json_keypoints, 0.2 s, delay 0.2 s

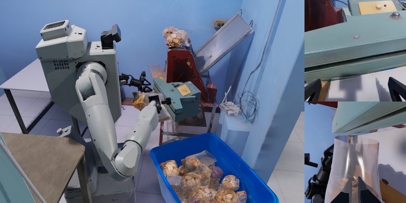R 365 13 103, 17 92 -36, 13 -38 -92, 8. L 364 246 71, 92 -2 -38, -3 -100 -2, 89. Camera 163 -1223 952, 12 82 -56, 99 -15 0
{"right": {"points": [344.2, -97.3, 146.3, 362.8, 18.2, 116.3, 366.4, 7.5, 90.4]}, "left": {"points": [253.4, 248.0, 116.6, 362.7, 191.1, 69.6, 365.8, 300.4, 71.7]}}

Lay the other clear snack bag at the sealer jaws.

{"right": {"points": [347.6, -93.3, 130.8, 366.0, 21.5, 98.8, 368.2, 11.8, 75.3]}}
